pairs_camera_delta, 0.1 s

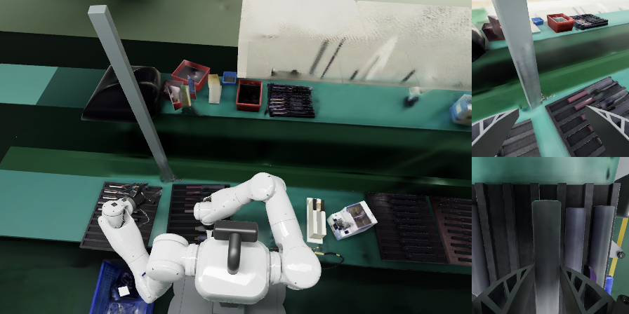R -133 363 1358, -2 52 85, 0 85 -52, 26. L -400 151 1290, 36 -32 88, 90 38 -22, 90. Camera 1423, 2 -52 -85

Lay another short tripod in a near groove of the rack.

R: position x=-1 y=+2 z=-1 rotation rx=-0.1 ry=-0.2 rz=+0.0 grip=-26
